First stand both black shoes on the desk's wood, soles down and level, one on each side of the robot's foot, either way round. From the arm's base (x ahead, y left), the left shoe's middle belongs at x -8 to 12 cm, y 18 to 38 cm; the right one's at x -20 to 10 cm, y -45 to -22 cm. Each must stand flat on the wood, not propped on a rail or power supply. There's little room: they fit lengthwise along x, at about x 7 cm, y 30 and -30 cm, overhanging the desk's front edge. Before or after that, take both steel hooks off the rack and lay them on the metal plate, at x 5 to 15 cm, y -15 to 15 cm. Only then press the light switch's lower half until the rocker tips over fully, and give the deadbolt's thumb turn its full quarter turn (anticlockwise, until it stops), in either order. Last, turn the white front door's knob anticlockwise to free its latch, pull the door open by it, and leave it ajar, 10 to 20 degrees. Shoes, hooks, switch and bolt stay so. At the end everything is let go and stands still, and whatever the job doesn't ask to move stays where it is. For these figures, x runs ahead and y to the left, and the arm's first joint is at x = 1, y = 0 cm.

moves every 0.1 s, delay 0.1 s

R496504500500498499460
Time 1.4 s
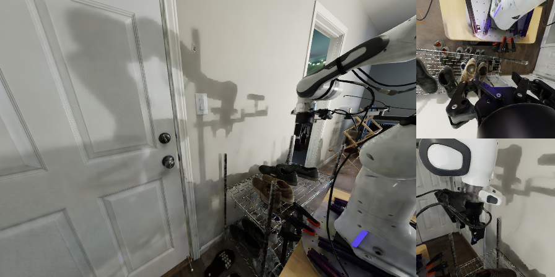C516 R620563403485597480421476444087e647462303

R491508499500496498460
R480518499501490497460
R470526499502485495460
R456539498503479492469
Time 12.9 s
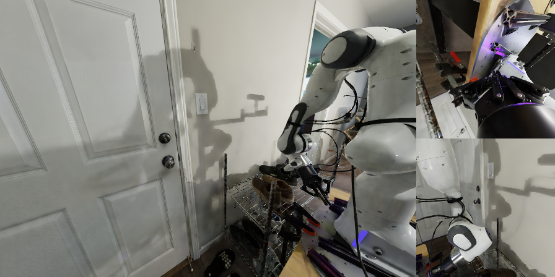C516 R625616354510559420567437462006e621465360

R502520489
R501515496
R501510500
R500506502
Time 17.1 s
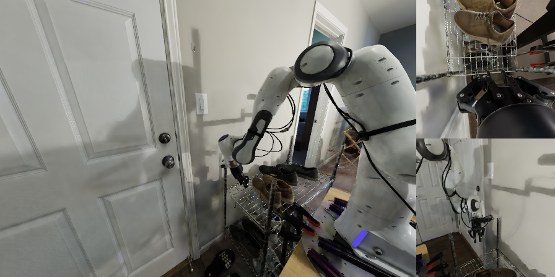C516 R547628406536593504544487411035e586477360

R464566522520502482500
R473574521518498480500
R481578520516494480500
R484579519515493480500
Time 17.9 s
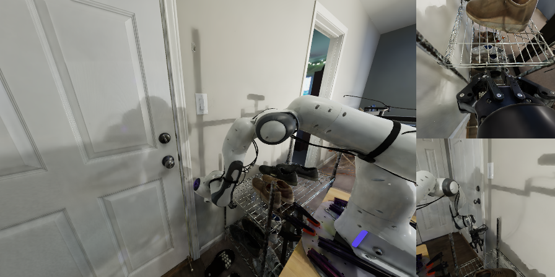C516 R532668409564571530547496412035e553524358

R492516516508498495500
R494505514506499497500
R496499513505500498500
R498497511504500499500
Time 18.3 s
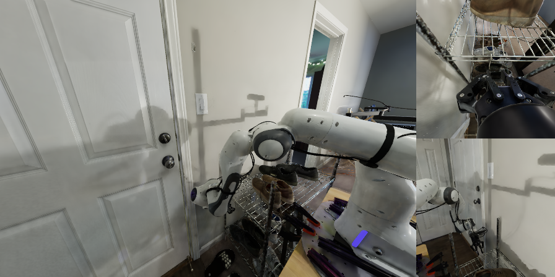C516 R530675411566566535549497413035e551535356

R499497509504500499500
R501497508504500499500
R501499506503500499500
R501500503
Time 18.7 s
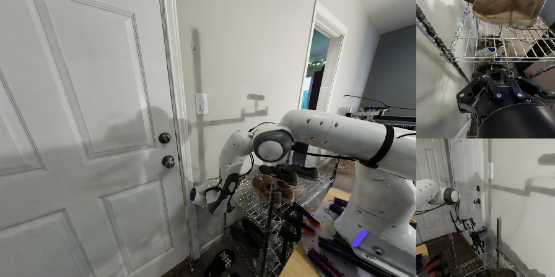C516 R529674412566565536549498413035e551536356

hold
hold
hold
hold
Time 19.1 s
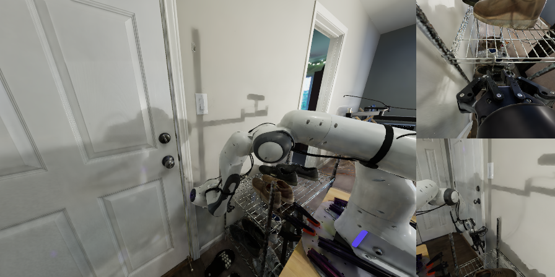C516 R530674414567564538549500413035e551537356

hold
hold
hold
hold
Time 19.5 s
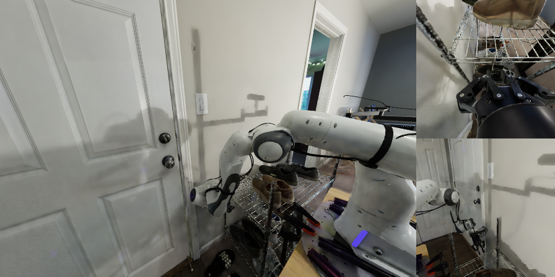C516 R530674413567564537549500413035e551537357

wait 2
R503502502
R506505504
R512512508
R517518511
R520523512
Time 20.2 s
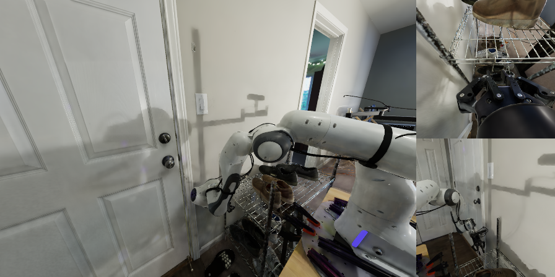C516 R531675414568564537549499413035e552538357

R520525513
R515522512
R511518510
R505512507
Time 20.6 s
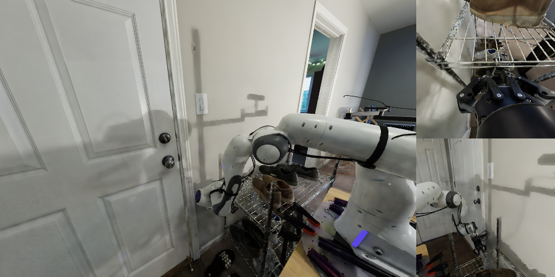C516 R537680417569563536548498412035e553541360

R501508505
R498505505
R498504505
R499503504501499502465
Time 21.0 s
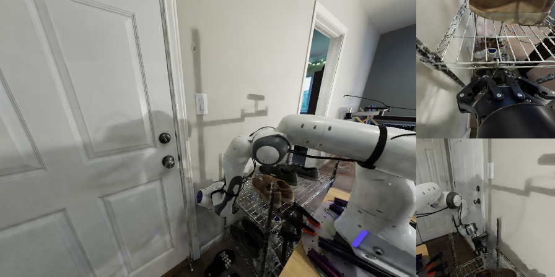C516 R538682418568564536548498412035e553542360

R500502502501499501465
R501501500500499500468
R501500498500500500478
R501499498500500499486
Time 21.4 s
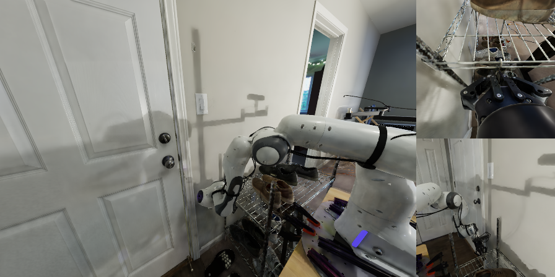C516 R538683419567565537549500413013e553542360

R501499498500500500493
R501499498500500500493
R501499498500501500493
hold
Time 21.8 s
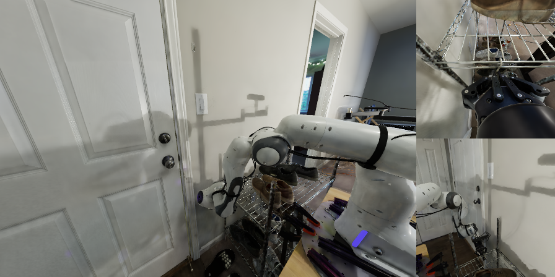C516 R538683419567564538549500413006e553542360

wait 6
R499496498498500502493
R498494498497500504493
R495489497494500509493
R494484496492500512493
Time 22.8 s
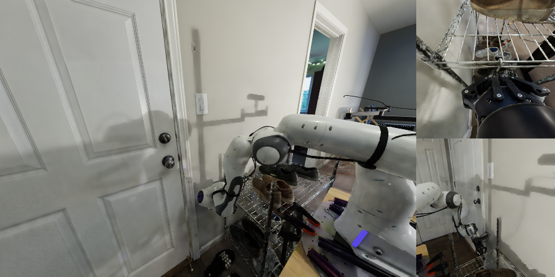C516 R538683418565566537549500413006e553540360

R494478495491501513493
R494473493490501513493
R491467488491500511493
R488463485492500508493
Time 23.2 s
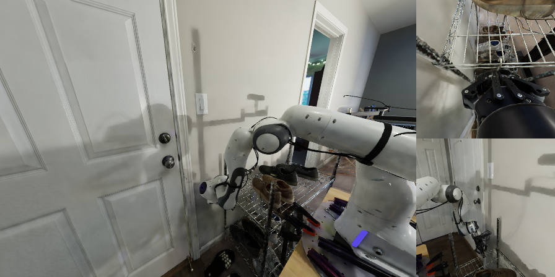C516 R535678419557576533548502413006e555531362

R489465485494499505493
R490471486495499503493
R495482490495498502493
R499491493496498501493
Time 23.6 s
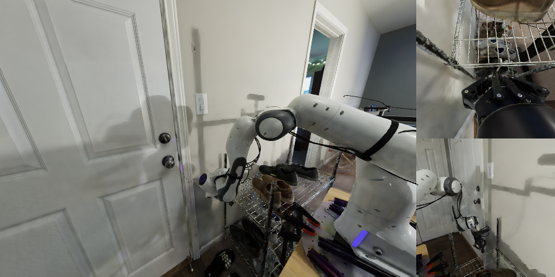C516 R531670416552580530548502412006e557521363

R501496496496498500493
R501499498497499500493
R500499499497499500493
R499499499497499500493
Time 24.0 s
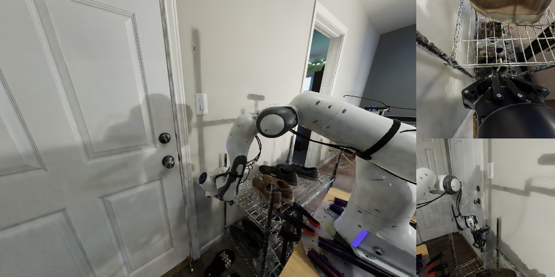C516 R531668415552580530548501412006e557518363

R499499499497499501493
hold
hold
hold
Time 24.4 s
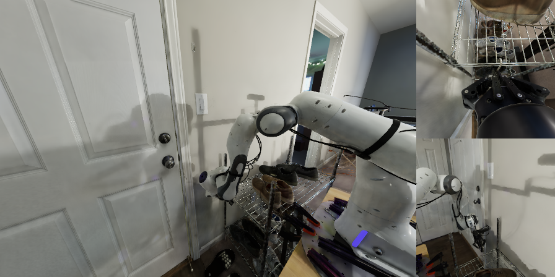C516 R531668414551581528549499413006e558518364

hold
R501494499500501501493
R503487499499503502493
R507468499498509506493
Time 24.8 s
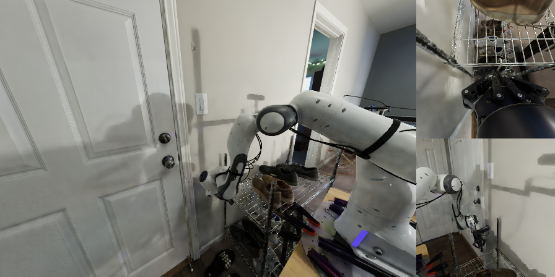C516 R531667414551581528549499413006e558517364

R511451499496513510493
R522435498492514512493
R533425495489513514493
R550429490485506513493
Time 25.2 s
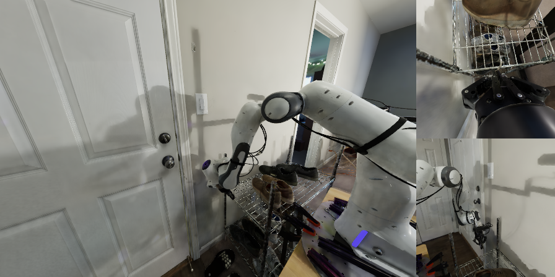C516 R533655414546587517538498408006e566505366

R563436485481499512493
R576447479478491511493
R583455477476486510493
R585459476475483510493
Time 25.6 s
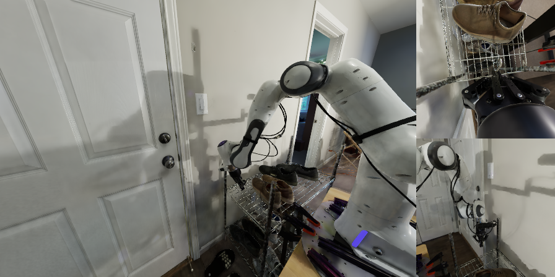C516 R550638413535594499540484410006e585484368

R584460477475481511493
R581460478476481511493
R579460479476481511493
R573462470475484510493
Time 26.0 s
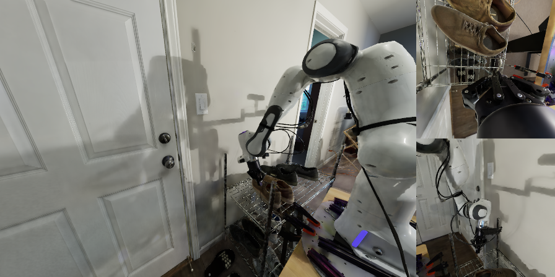C516 R573628407528594481555468423006e602472366

R567464462474487509493
R555470448473493508493
R547475437472498506493
R540479428472503505493
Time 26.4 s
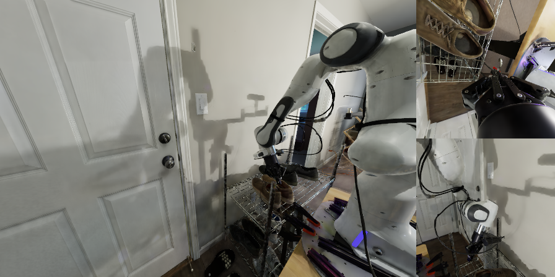C516 R598618395522587456568454443006e614465358

R537481424471506504493
R535485424473507504493
R534487426474507504493
R528496433479506503493
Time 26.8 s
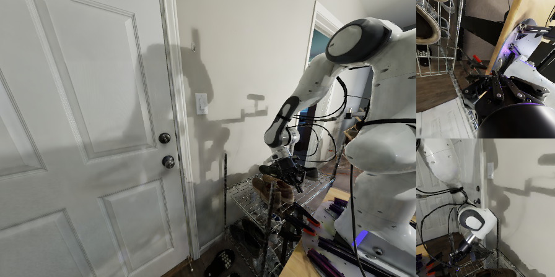C516 R610614370516571432568442455006e618464356

R522503439483505503493
R514513450489504502494
R508521460493502501493
R503525474497501501493
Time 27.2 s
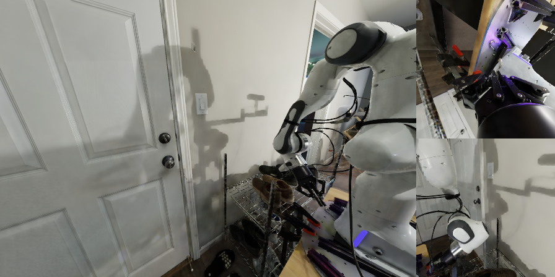C516 R617614352512560421567437462006e620464357

R501525483
R499520493
R498515500
R498511504
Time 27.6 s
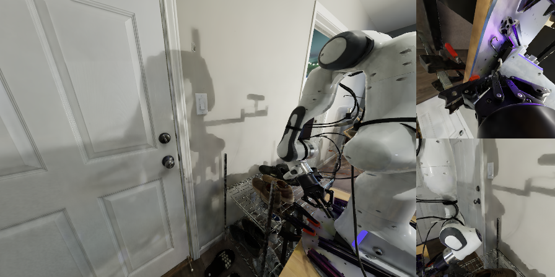C516 R619621343511558419567436463006e620467363

R498507506
R498506507
R498505508
R498505508500501500521
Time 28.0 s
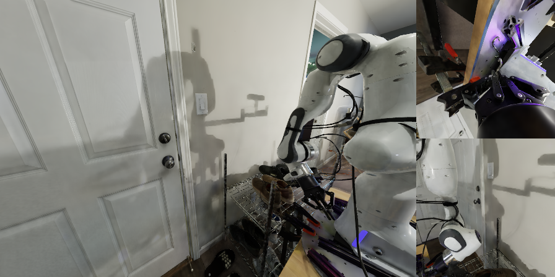C516 R619622342511558419567436463006e619467364

R498504508500501500522
R498504507500501500521
R498503506499500500512
R499502503
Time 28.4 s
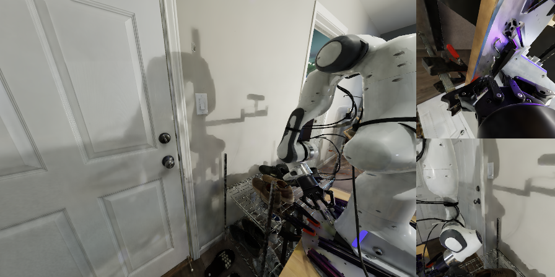C516 R619622343510558419567436462024e619468365

hold
hold
hold
R500498500
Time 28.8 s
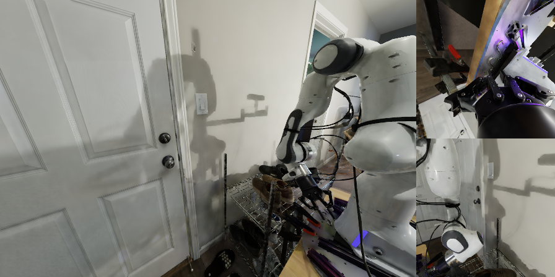C516 R618624344510558419567436463028e619469367

R500498500
R500498500
R500498499
R500498499
R500497499
R500498500
R500498500
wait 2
R500494504
R499490507
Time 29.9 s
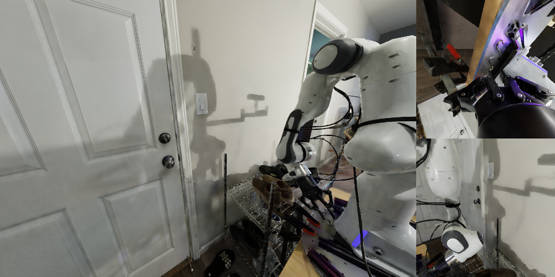C516 R618623344510557419567436463028e619469367

R499480517
R498472526502501499500
R500469542505505498540
R501468555507510496540
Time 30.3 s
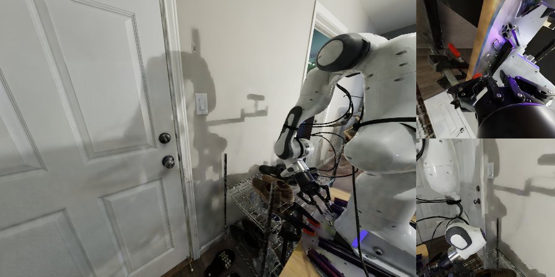C516 R618618349510557418567436463030e619467363

R505475569511517492540
R508483579513523489540
R511491586515528487539
R513496590515531486530
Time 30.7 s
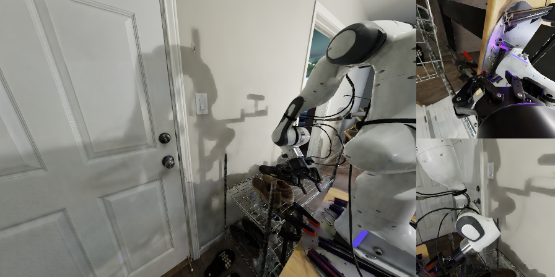C516 R618610369502566425556437446061e622464357

R513500592515533485522
R513503593515533485514
R514509595515533485505
R515514596515533485500
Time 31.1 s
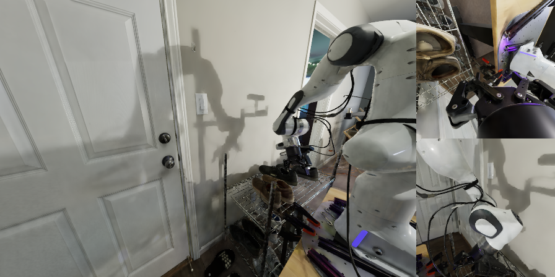C516 R620607393491577437532442425087e625463357

R519521595515533485500
R522527595515533485500
R526534594514532485500
R529538594514532485500
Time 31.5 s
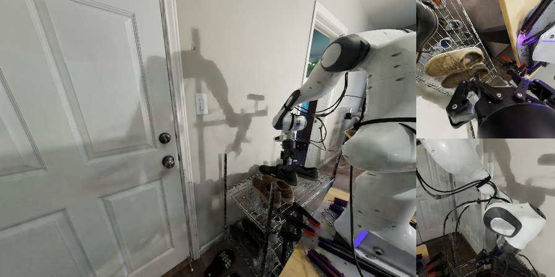C516 R624607420484588455498455411087e626466363

R530541594514532485500
R531542594514532485500
R531543594515532486500
R530543595515531486500
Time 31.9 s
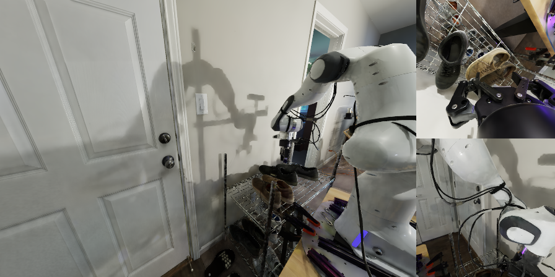C516 R632614450486596477462474412087e626474375

R528541588514529486500
R526539582513527487500
R521534564510521490500
R518530549507516492500
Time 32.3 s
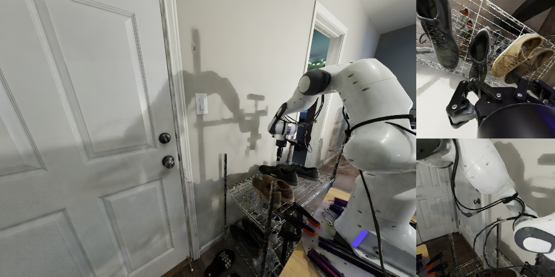C516 R638620471493599492439490422087e624483384

R515524531505510494500
R512519519503507496500
R510516511502505497500
R509515507502504498500
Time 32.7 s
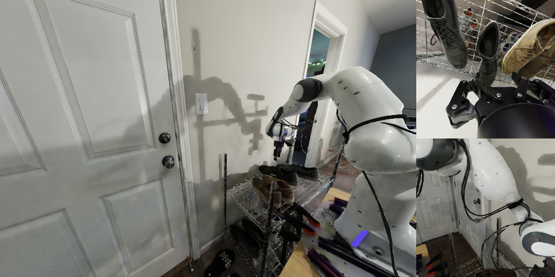C516 R640624482498600498430497428087e623489390

R509514505501503498500
R508515504501503498500
R507514503501502498500
R505511503
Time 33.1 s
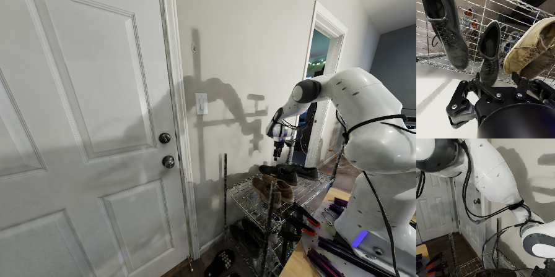C516 R641625483498600499429498430087e623490391

R503505502
hold
R500497501
R500497499
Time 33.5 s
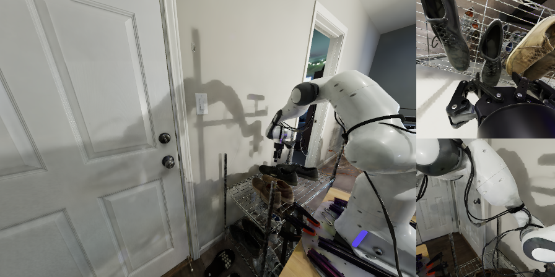C516 R642629484500600499428499431087e623493392

R500498498
R500498497
R500498497
R500498497
R500498497
R500498497
R500498497
R500507497
R500516497
R501532496
R501547498
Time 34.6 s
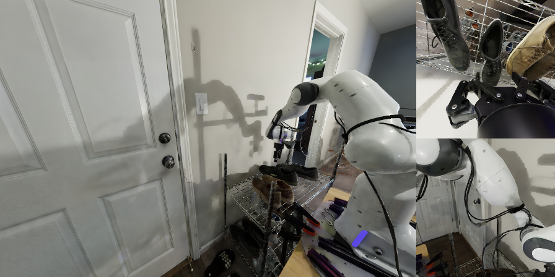C516 R642629484500600499428499431087e623493393

R501557499
R501560501
R501554503
R501547506
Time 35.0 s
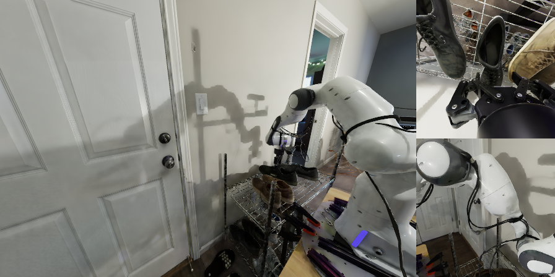C516 R643641481501600498428499430087e623498396

R500538506
R499533506502501502500
R498529505502500502500
R498527504502500503500
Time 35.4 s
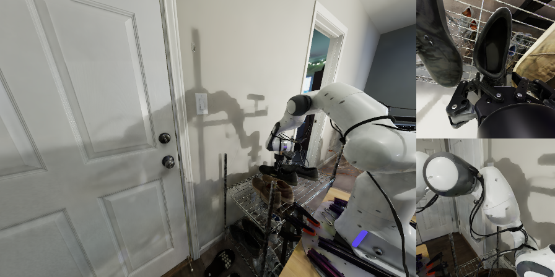C516 R644653479502600497428500431087e624506400

R498524504502500503500
R497521504502500503500
R497517505502500503500
R496513506502499502500
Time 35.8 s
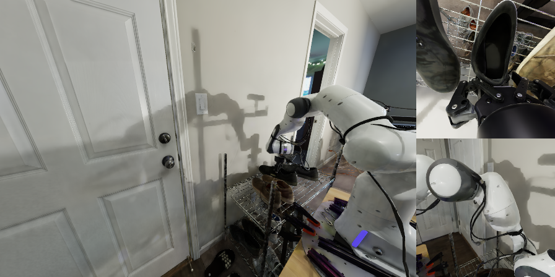C516 R645657478501600498427499431087e624509401

R496510507502499502500
R496508507502499502500
R496508507
R496508507
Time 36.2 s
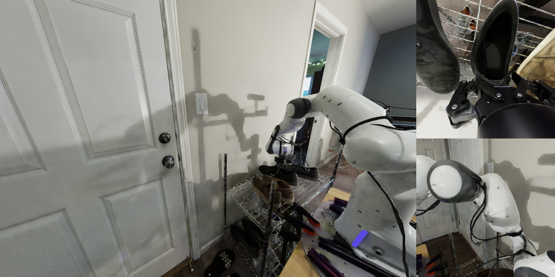C516 R645658478501600498427500431087e624509401

R497508505501499502460
R498507504501500502460
R499505501500500501460
R499504501500500501460
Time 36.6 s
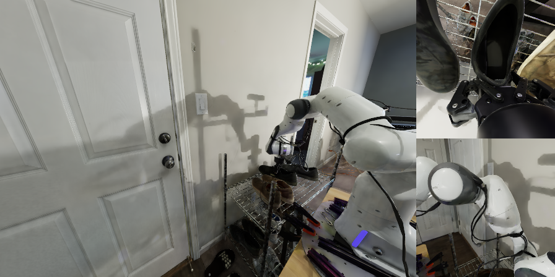C516 R644659479500600499428500431084e625510402

R499504501500500500460
R499504501
R499504501
R499504501
R499504501
R499504501
R499504501
R499504501
R499504501
R499504501
R499504501
R500501499
R500499497
R502489492
R504480486
R506463478
R508445470
